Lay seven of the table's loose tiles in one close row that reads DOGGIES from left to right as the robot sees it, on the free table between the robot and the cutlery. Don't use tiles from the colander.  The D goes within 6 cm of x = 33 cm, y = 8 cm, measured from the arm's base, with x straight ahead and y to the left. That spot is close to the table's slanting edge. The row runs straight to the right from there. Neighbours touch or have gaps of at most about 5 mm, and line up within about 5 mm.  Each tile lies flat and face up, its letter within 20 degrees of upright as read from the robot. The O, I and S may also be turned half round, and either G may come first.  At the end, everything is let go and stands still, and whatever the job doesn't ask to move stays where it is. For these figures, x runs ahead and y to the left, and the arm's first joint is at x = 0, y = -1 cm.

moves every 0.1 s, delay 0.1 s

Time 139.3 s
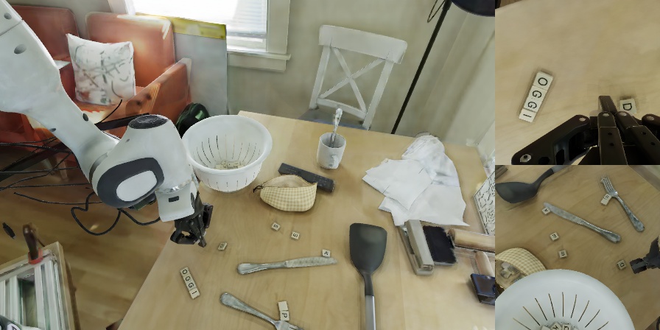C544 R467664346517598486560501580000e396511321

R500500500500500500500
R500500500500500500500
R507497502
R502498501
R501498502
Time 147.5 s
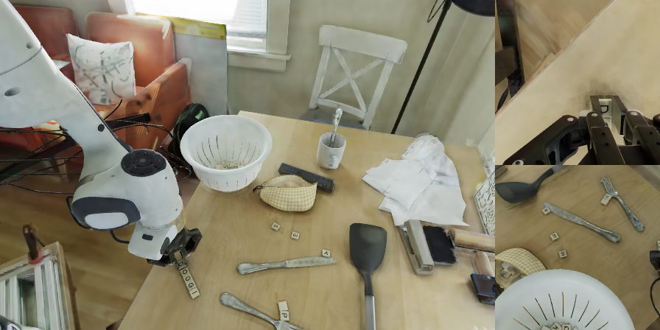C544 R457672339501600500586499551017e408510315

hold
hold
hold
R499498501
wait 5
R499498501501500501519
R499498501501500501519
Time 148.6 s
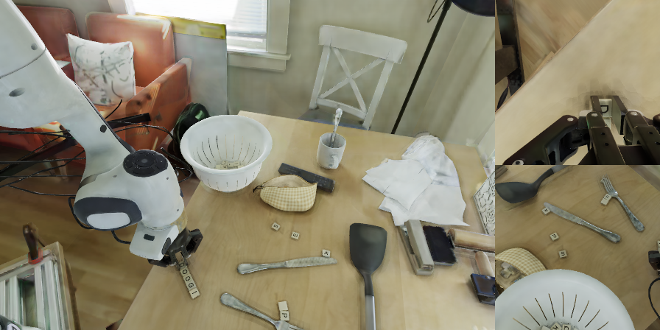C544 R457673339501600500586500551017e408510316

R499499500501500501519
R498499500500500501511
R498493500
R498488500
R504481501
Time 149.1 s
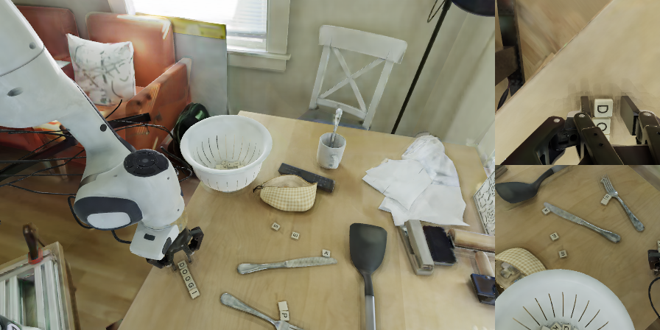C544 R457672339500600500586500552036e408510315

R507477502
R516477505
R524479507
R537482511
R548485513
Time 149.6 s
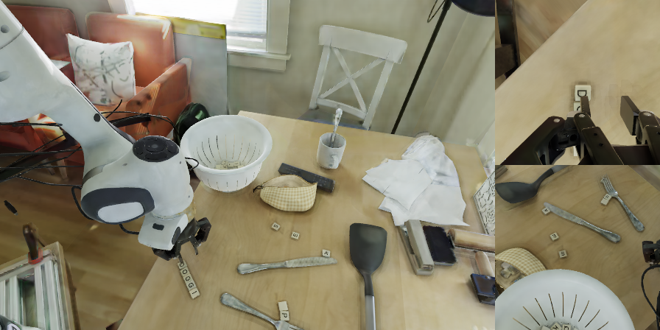C544 R463664341499600501585500553036e406507310

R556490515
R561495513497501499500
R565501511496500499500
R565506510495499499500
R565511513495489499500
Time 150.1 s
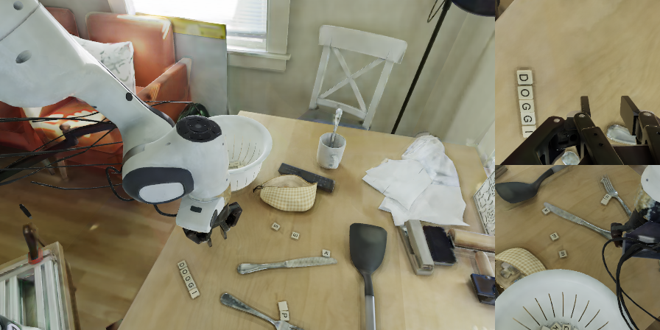C544 R482657347499600504586498551036e410509311

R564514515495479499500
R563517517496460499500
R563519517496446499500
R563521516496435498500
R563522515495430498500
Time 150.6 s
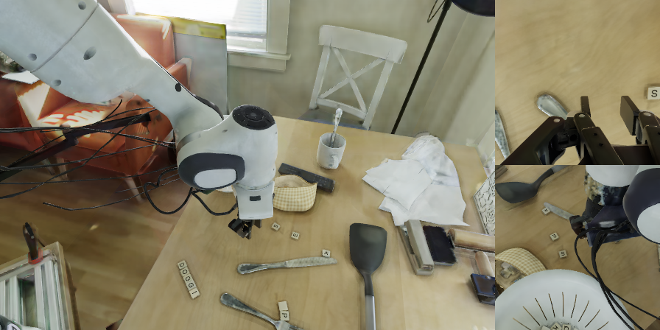C544 R504657353500600504558497581036e420516318

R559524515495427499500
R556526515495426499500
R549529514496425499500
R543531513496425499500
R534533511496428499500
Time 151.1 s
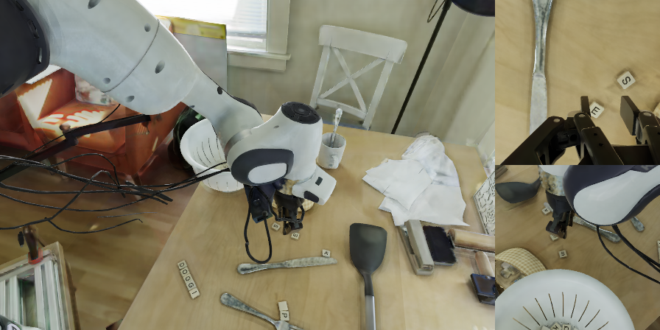C544 R524659357500600503468497595036e434526319

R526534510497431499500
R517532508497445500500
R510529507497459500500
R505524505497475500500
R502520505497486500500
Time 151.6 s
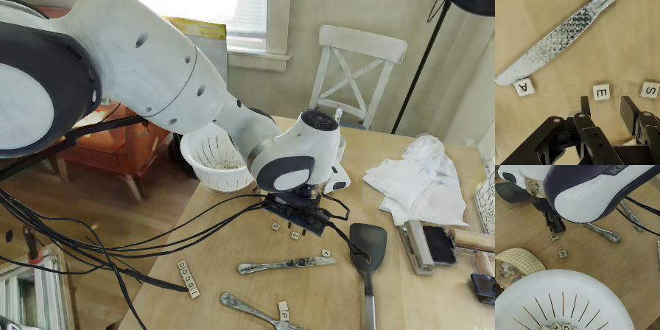C544 R532665359500600502413499550036e443533317

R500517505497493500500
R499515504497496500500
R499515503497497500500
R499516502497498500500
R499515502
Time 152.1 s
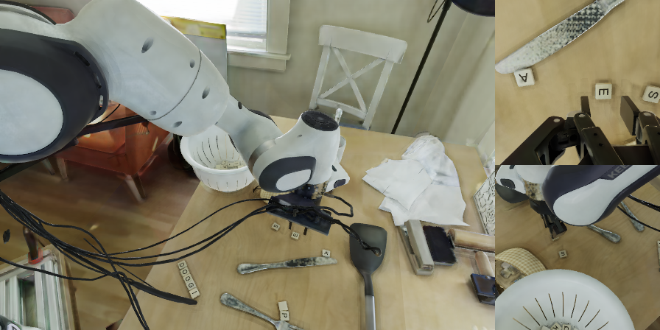C544 R532666359500600501409500542036e444534317

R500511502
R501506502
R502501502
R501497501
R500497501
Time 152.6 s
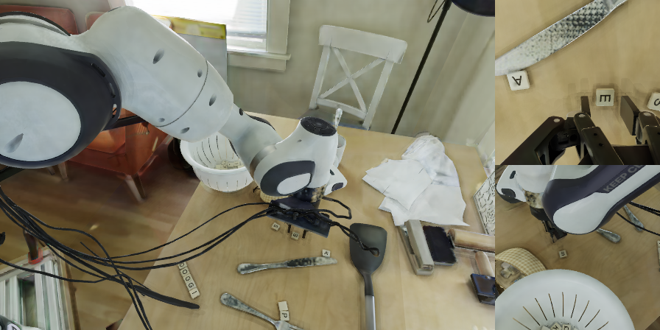C544 R532670360500600500408500540036e445537318

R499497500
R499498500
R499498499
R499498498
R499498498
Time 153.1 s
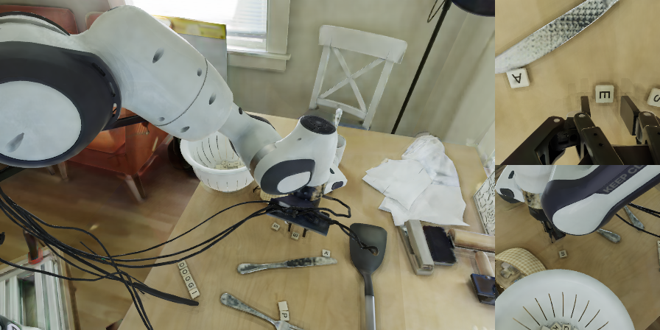C544 R532670360500600500409500541036e445537318

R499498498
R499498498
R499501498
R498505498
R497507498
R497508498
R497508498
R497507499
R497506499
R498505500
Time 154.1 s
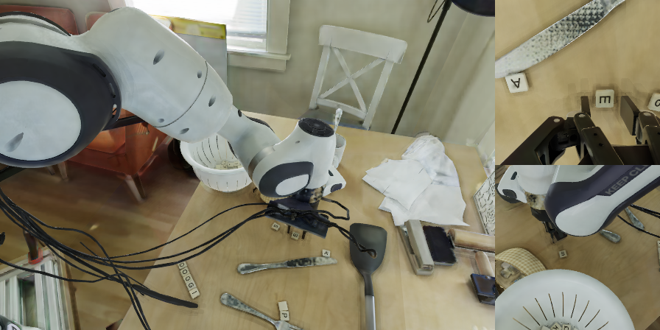C544 R532671360500600500409501542036e445537318

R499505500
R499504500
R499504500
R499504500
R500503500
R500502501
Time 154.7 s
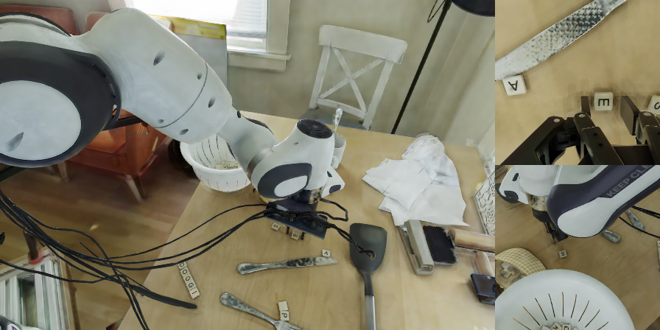C544 R531672359500600500409501542036e445537318

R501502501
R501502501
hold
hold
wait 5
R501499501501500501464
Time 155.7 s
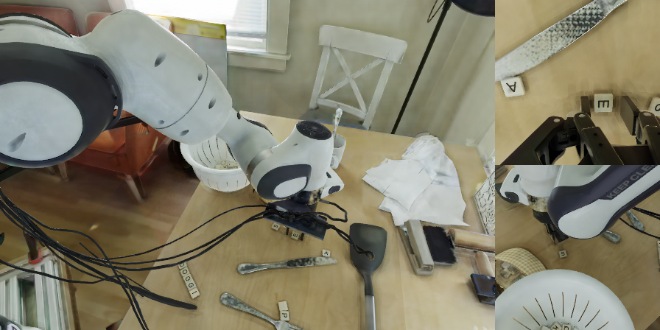C544 R531673359501600499409501541036e445537318

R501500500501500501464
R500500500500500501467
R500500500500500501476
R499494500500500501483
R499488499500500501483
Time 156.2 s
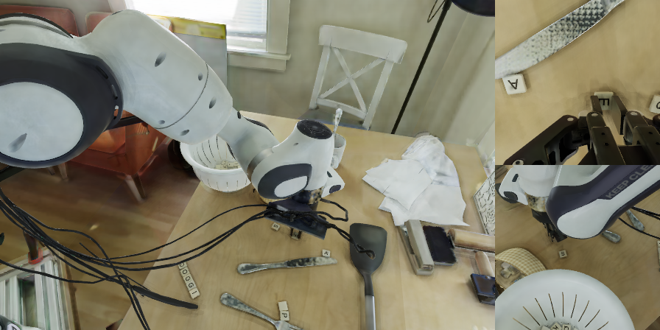C544 R532672360501600500409501541017e445537318

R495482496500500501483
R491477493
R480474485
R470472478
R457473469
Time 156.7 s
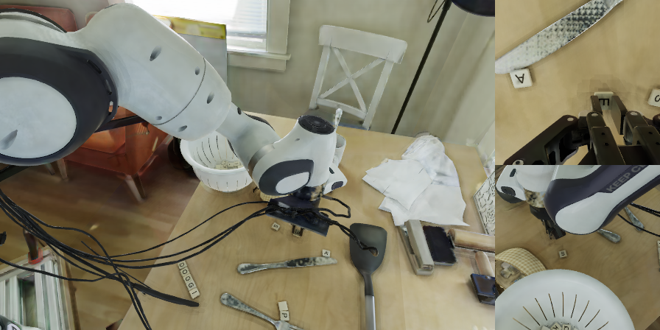C544 R532669359501600500409501542017e444535317

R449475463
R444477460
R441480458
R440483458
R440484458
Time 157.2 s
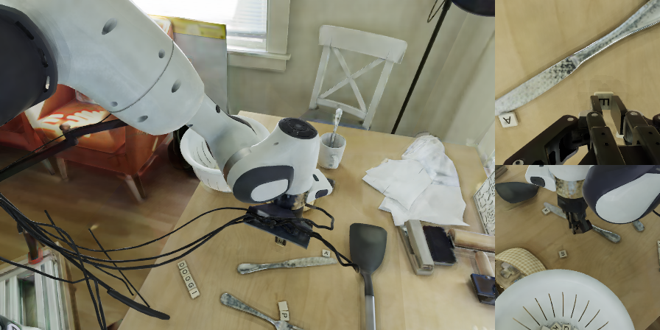C544 R518664349499600500410499543017e437524312

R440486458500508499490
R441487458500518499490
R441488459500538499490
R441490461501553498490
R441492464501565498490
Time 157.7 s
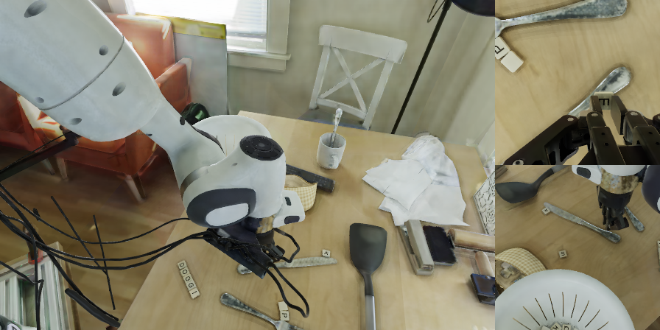C544 R502663334499600499422500563017e428514305

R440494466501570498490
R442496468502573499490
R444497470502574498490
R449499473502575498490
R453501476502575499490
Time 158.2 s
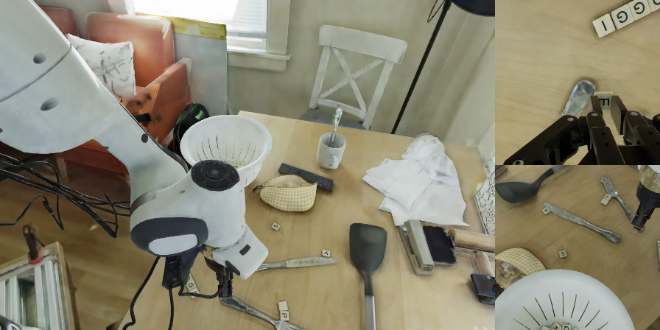C544 R485665321499600498501502600017e419509302

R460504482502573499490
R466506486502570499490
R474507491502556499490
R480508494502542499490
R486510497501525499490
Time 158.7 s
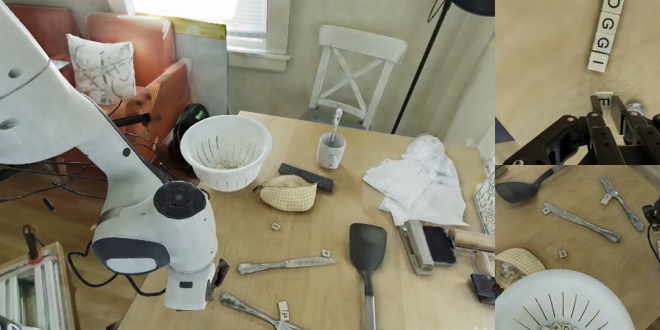C544 R475668314499600500576501565017e416508302

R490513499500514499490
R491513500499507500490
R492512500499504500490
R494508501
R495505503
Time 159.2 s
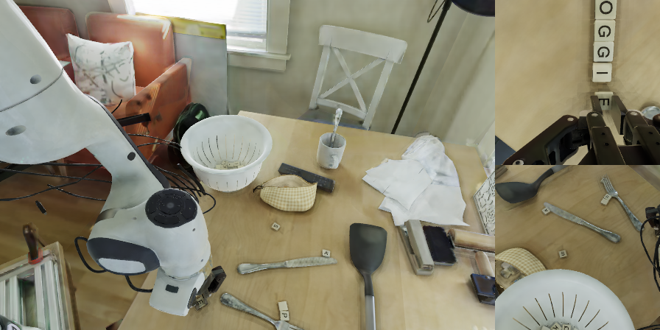C544 R472671314500600500585500552017e418509304

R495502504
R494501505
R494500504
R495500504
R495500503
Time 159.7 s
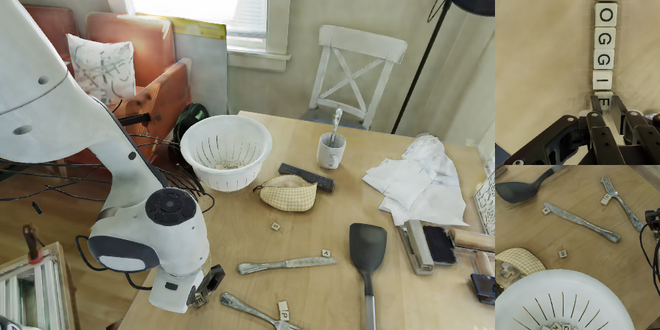C544 R471672315500600500585500552017e418510305

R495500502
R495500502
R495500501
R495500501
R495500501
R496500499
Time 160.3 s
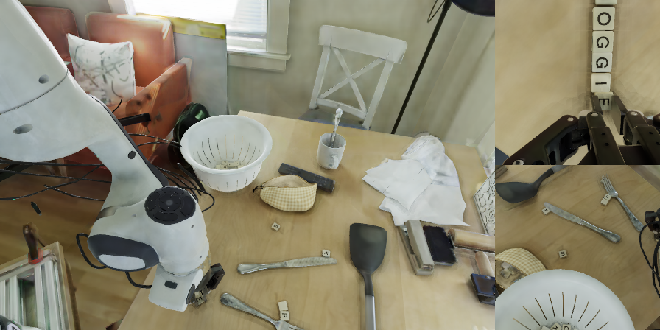C544 R471672316500600500586500552017e418510306

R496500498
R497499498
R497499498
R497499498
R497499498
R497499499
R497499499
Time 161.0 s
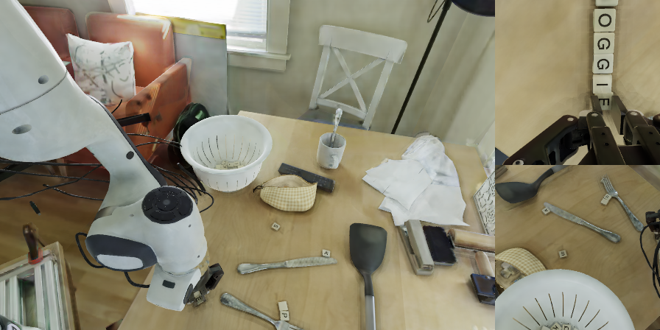C544 R471672316500600500586500551017e418510306

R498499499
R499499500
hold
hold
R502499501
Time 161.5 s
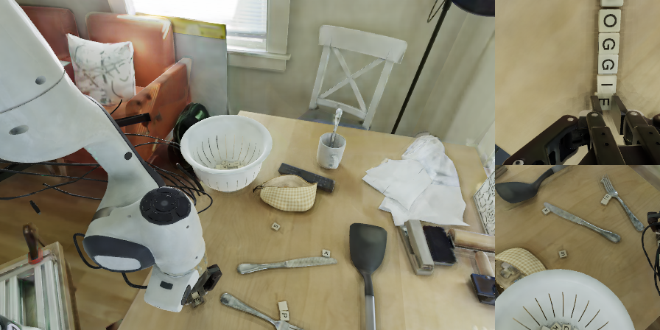C544 R470672316500600500586500551017e418509305

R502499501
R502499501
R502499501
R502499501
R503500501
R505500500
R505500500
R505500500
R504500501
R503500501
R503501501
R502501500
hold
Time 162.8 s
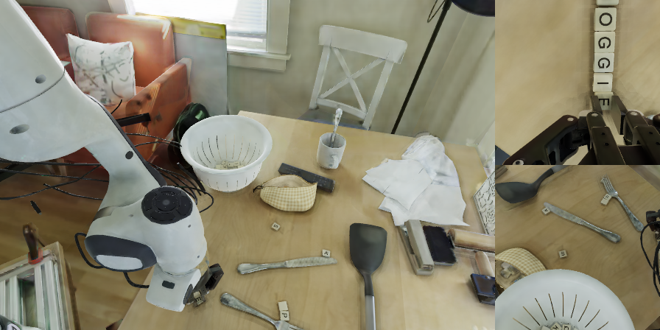C544 R471672316500600500586500551017e418509305

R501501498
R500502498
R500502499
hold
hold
